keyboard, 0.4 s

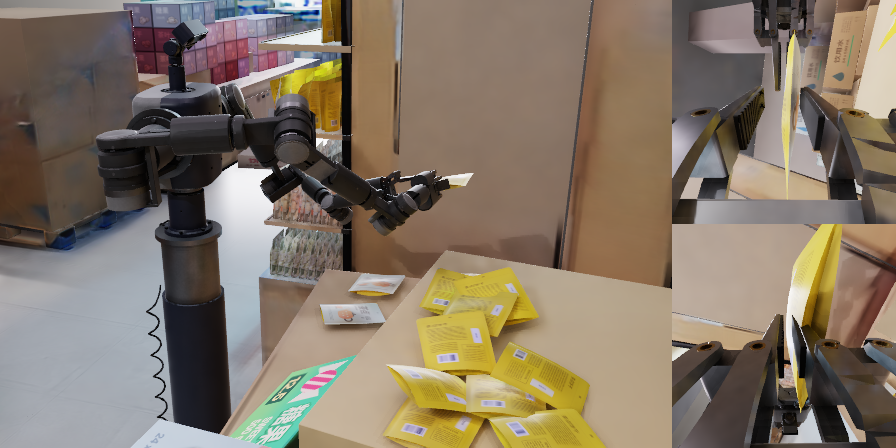R 281 542 1829, 35 12 93, 25 94 -21, 8. L 231 567 1875, 75 -35 -56, 26 94 -22, 35. Camera 988, 0 34 94, 100 0 0

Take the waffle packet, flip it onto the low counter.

R> x2 L> a1 f2 w1 z31
